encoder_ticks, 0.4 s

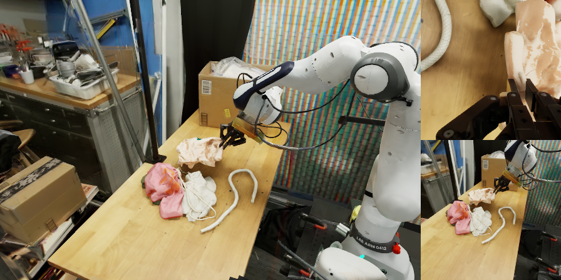R joints 6 6 -17 -130 57 153 4, 611 -84 133, 51 25 -82, 73 37 57, 10. Camera 125 773 784, 46 -71 -54, -84 -54 0
2122,2115,1850,565,2695,3790,2094,10

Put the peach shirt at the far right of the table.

2083,2233,1829,696,2710,3780,2151,0
